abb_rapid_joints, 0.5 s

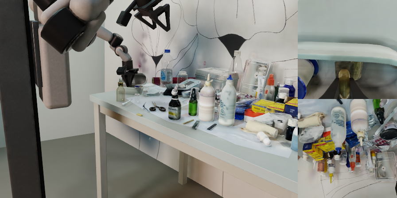R joints 51 82 115 -136 24 -66 -92, 281 -253 369, 57 1 -82, 2 100 3, 89. L joints -43 60 -56 -78 -33 -33 -51, 425 325 40, 2 -10 -99, -71 69 -9, 9. Camera -205 -1116 401, 45 85 -27, 89 -46 1
T_ROB_R: MoveAbsJ [50.6,81.6,115.0,-135.8,24.5,-66.2,-91.9], vmax, fine, tool0;
T_ROB_R: g_MoveTo 89.3;
T_ROB_L: MoveAbsJ [-42.7,59.8,-56.2,-78.4,-33.5,-33.5,-51.1], vmax, fine, tool0;
T_ROB_L: g_MoveTo 8.8;

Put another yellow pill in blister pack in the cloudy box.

T_ROB_L: MoveAbsJ [-41.7,58.4,-55.5,-77.3,-35.0,-33.4,-50.0], vmax, fine, tool0;
T_ROB_L: g_MoveTo 23.8;
